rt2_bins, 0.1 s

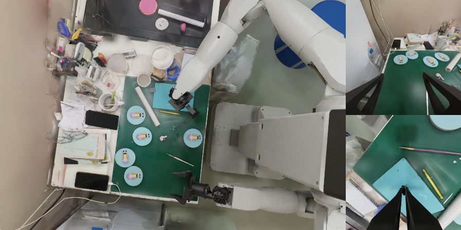R 447 -153 50, -13 -1 -99, 66 75 -9, 8. L 452 232 152, 95 -2 -32, -2 -100 1, 89. Camera 483 -13 1214, 0 -6 -100, -99 -11 0

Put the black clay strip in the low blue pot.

0 128 128 128 128 128 128 244 128 128 128 128 128 128 2
